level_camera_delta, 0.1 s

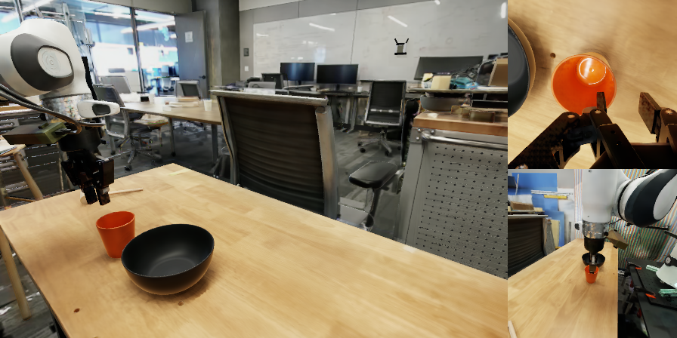R -340 266 561, 13 99 -6, -90 15 41, 34. Camera 389, 0 33 94, 100 0 0

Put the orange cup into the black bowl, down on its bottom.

R500500502500500500499
